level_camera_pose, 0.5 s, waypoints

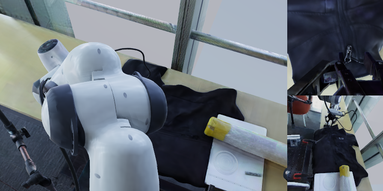R -211 969 538, 23 97 -10, -36 -1 -93, 39. Camera 1036, 0 85 53, 100 0 0
R447742385523597490464499407039

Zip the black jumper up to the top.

R449743385524597490464499407040
